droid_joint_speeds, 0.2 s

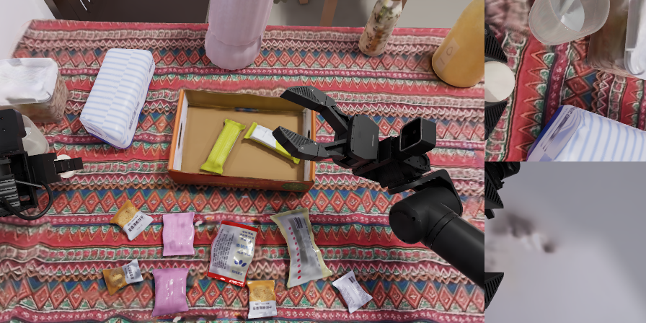R joints -45 -49 72 -82 -83 -40 55, 508 -69 299, 19 91 37, 98 -21 1, 70. L joints -24 62 -19 -99 110 54 53, 514 380 61, 46 5 -89, 17 -98 3, 42. Camera 151 5 877, 42 -1 -91, 0 -100 1

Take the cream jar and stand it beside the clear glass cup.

[0.00, 0.00, 0.00, 0.00, 0.00, 0.00, 0.00, 0.35, 0.02, -0.04, -0.07, 0.02, -0.22, -0.05, -0.05, 1.00]
